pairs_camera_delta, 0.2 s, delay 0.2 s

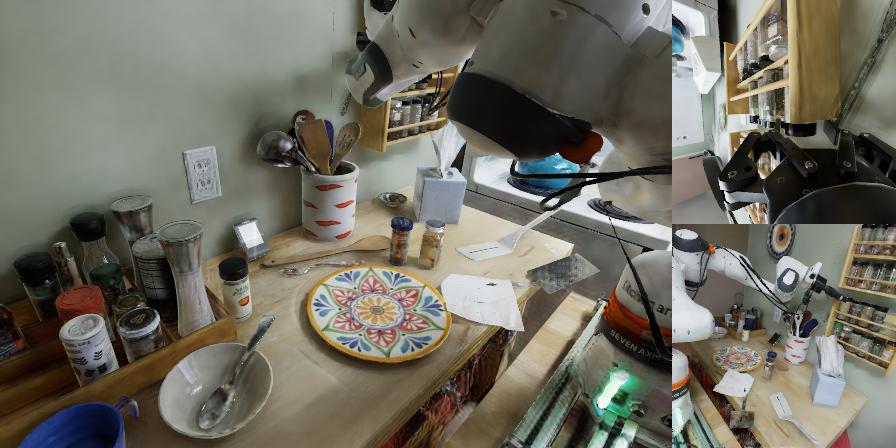R 129 -430 921, 13 -16 98, -98 -14 11, 69. Camera 467, 3 -89 -46

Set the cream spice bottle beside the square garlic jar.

position x=+3 y=-5 z=+3 rotation rx=+2.2 ry=+1.1 rz=-2.0 grip=+1
